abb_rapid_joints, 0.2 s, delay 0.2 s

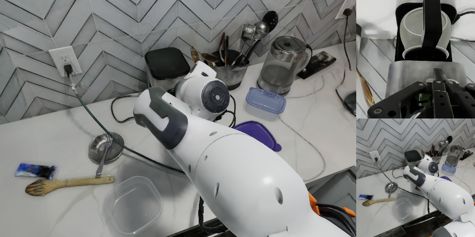R joints 20 -2 -14 -128 42 176 -44, 684 26 209, 74 13 -66, -16 99 1, 0. Camera 99 126 801, 61 -12 -78, -18 -98 1
MoveAbsJ [19.9,-1.7,-13.9,-128.0,42.1,175.7,-44.4], vmax, fine, tool0;
g_MoveTo 0.0;

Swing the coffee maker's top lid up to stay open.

MoveAbsJ [20.7,-1.6,-14.5,-128.5,42.9,177.7,-45.2], vmax, fine, tool0;
